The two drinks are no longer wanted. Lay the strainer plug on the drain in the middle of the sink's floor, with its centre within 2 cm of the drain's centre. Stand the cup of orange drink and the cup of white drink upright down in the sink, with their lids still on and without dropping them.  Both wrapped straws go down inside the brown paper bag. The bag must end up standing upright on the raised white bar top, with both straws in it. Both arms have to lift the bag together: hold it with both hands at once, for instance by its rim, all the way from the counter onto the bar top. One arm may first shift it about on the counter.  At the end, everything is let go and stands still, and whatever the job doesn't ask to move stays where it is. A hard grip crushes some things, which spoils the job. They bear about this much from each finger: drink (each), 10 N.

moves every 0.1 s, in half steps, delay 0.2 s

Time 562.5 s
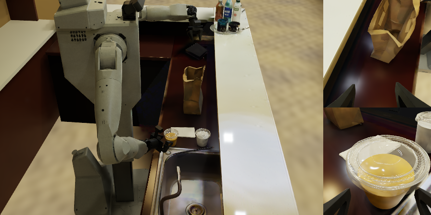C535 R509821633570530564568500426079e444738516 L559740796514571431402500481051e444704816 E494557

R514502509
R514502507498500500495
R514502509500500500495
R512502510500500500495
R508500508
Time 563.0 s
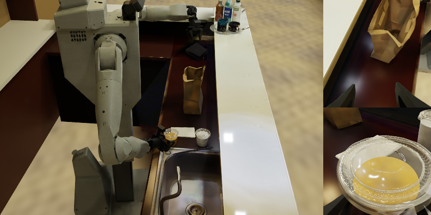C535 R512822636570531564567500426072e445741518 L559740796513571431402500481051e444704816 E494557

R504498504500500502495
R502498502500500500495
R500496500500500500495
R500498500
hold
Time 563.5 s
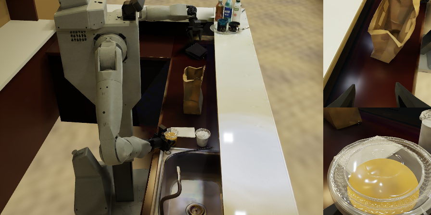C535 R514823637570531564567500426065e445742519 L559740796514571431402500481051e444704816 E494557

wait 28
R501470480500510500500
R504446458500522500500
R514448437502526500500
R515468431502524500500
R519482429502524500500
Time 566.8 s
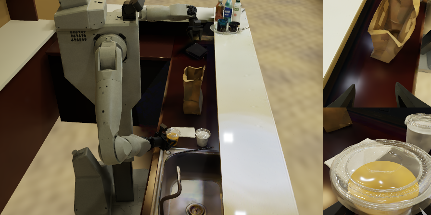C535 R516818632576532557560500420063e444739517 L559740796514571431402500481051e444704816 E494557

R523486429502524498500
R523484433502524498500
R525488429502526498500
R516488453502516498500
R516490453502516498500
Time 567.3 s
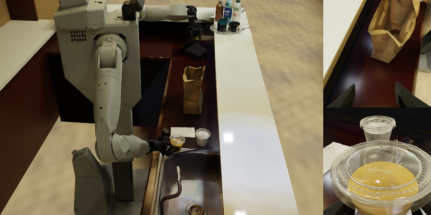C535 R522817612587532537539500408063e443732513 L559740796514571431402500481051e444704816 E494557

R522490441502522500500
R527490427502526498500
R518490449502516498500
R518490451502516498500e486490497
R522490441502522498500e484492497
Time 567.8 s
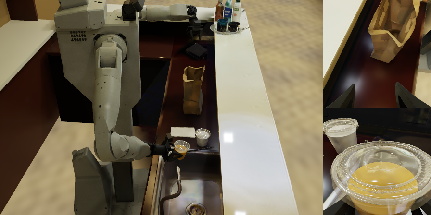C535 R526816600592532523524500403063e442730511 L559740796514571431402500481051e444704816 E494557

R519494429502528500500
R504500458500516502500
R512494457500514498500
R522488441502520496500
R529488427502528498500e488494498
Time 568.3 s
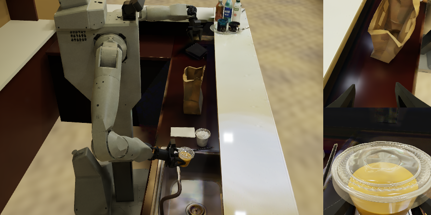C535 R531817587594533506507500400063e440728511 L559740796514571431402500481051e444704816 E494557

R531490425500528498500e486496501
R523494425500528498500
R509504432500526502500
R517496431500526500500
R527490431502526498500e486504505
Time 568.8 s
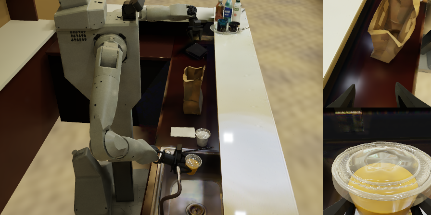C535 R539815569594531485484499401063e439728510 L559740796514571431402500481051e444704816 E494557

R533486429502526496500e482510507
R516492455500516498500
R502506458500516502500
R510504446502520502500
R523496431500526498500e484516511
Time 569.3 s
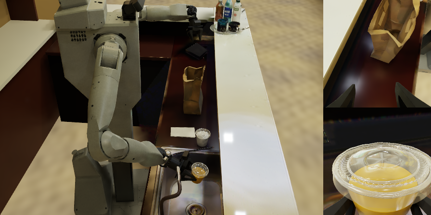C535 R544815554589531466465500406063e437729511 L559740796514571431402500481051e444704816 E494557

R524486451498518496500e478520513
R518492453500518496500
R508506452502520500500
R510512438502526502500
R506508458502516502500
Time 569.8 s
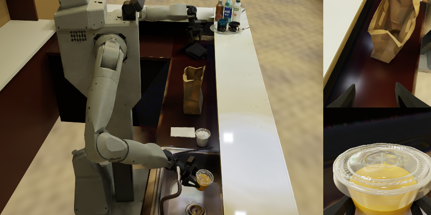C535 R550813541582530452449500414063e435733514 L559740796514571431402500481051e444704816 E494557

R509512464502518500500
R522510449500524498500e468574563
R524514447500528498500e471586577
R522532447502532498500e480602599
R524544447502536500500e495614620
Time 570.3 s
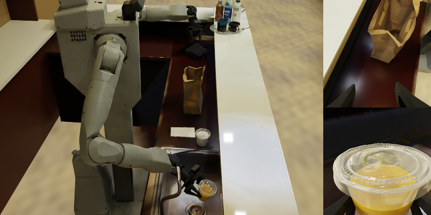C535 R553817527572531438435499424063e428745523 L559740796514571431402500481051e444704816 E494557

R524536459502530498500e504598612
R530542457502536496500e525606633
R534556459502540496500e548610656
R531552467502536498500e551594642
R531564469502540498500e576588653
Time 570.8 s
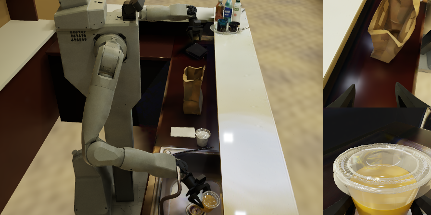C535 R556825517556531423419499441063e428765545 L559740796514571431402500481051e444704816 E494557

R533576471502544498500e600582664
R531570483502538498500e600564646
R533578485502538498500e619548636
R538582489504538498500e637532623
R540576491504534496500e642514603
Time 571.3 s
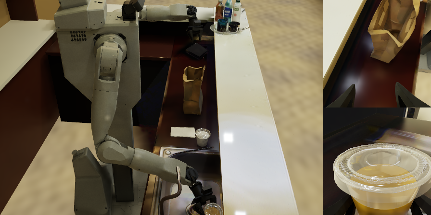C535 R559836509538531413409498460063e439777565 L559740796514571431402500481051e444704816 E494557

R538576495502524498500e633500581
R538572499500516496500e624488561
R534564503500508496500e612480546
R526538503
R518524503
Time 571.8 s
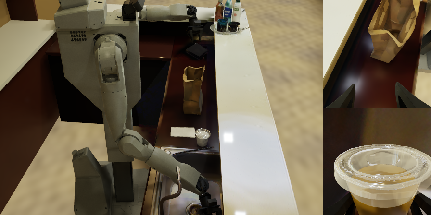C535 R564855506521532408402499478063e463781583 L559740796514571431402500481051e444704816 E494557

R516514495
R514514493
R514510495e548480512
R514498495e538484513
R514498501
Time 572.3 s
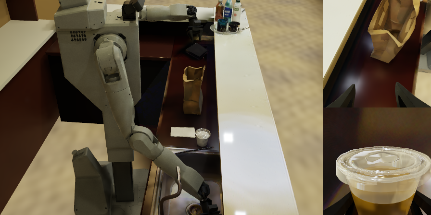C535 R565865507520532407402498479063e476778587 L558740796514571431402500481051e444704816 E494557

R510504506
R508504500
R508508500
R506510500
R504508500
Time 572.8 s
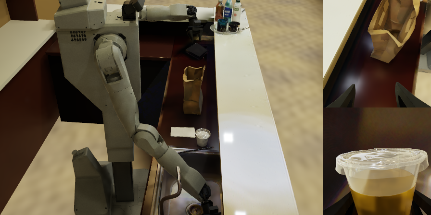C535 R566866505520530407402501480063e483775589 L558740796514571431402500481051e444704816 E494557

R502504500e520486501
hold
R502498504
hold
hold
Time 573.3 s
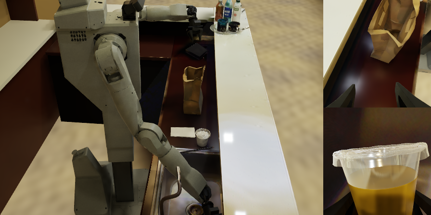C535 R567867505520530407402501479063e487773589 L558740796514571431402500481051e444704816 E494557

hold
hold
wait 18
R500500504e512490502
R500504508e516488503
R499506514
